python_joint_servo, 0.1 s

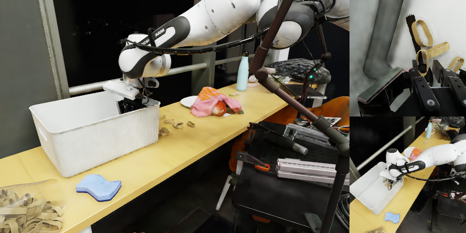R joints 33 68 -37 -65 49 128 79, 775 150 53, 13 10 -99, 99 -2 13, 31. Camera 231 794 430, 44 -82 -38, -88 -47 0
arm.servo_j([0.575, 1.195, -0.646, -1.143, 0.858, 2.239, 1.385])
arm.gripper.move(0.031)

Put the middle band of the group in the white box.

arm.servo_j([0.590, 1.153, -0.661, -1.178, 0.847, 2.220, 1.379])
arm.gripper.move(0.072)
